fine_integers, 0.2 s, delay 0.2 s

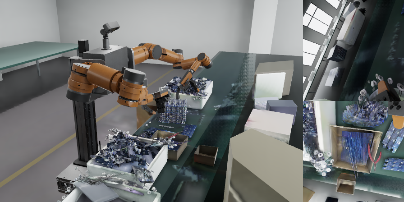R 313 -61 201, 17 -2 -99, -60 -79 -9, 30, tips -96 -78 145, -90 -107 147, -66 -123 145, -38 -91 41, -19 -109 34. L 428 511 160, 77 0 -64, -31 -88 -37, 151, tips -95 46 167, -183 208 115, -160 232 110, -37 90 43, -18 109 35. Camera 855 -1678 901, -32 88 -34, 94 34 0
31262,-6122,20120,-29298,10001,-2569,3005,-9648,-7818,14496,-9002,-10659,14691,-6593,-12319,14486,-3767,-9051,4149,-1876,-10894,3448,42828,51079,16041,-25806,6623,-12193,15100,-9463,4600,16701,-18341,20782,11458,-15977,23179,11046,-3665,9032,4301,-1845,10925,3487

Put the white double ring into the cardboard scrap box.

30573,-3306,17508,-29317,9763,-2649,2873,-9648,-7818,14496,-9011,-10671,14696,-6593,-12319,14487,-3751,-9061,4226,-1854,-10899,3528,42828,51079,16041,-25806,6623,-12193,15100,-9427,4599,16698,-18290,20745,11524,-15910,23127,11132,-3666,9031,4294,-1860,10933,3456
